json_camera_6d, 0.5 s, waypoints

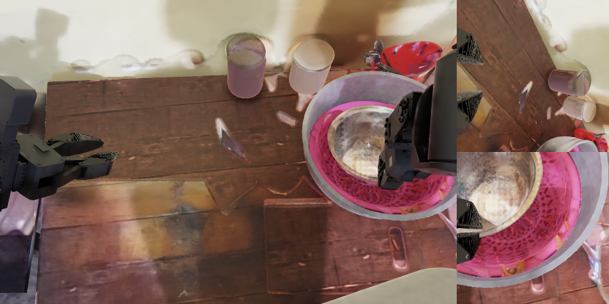R 273 46 720, 7 37 93, -12 93 -36, 3. L -206 -3 680, 48 -16 86, 79 51 -35, 33. Camera 819, 0 -42 -91
{"right": {"position": [0.273, 0.046, 0.720], "rotation": [0.990, 0.082, -0.112, -0.117, 0.926, -0.360], "gripper": 0.003}, "left": {"position": [-0.206, -0.003, 0.680], "rotation": [0.380, -0.845, -0.376, 0.788, 0.509, -0.347], "gripper": 0.033}}

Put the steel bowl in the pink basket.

{"right": {"position": [0.277, 0.057, 0.732], "rotation": [0.986, 0.103, -0.134, -0.148, 0.911, -0.385], "gripper": 0.000}, "left": {"position": [-0.206, -0.003, 0.680], "rotation": [0.380, -0.845, -0.377, 0.788, 0.509, -0.347], "gripper": 0.034}}
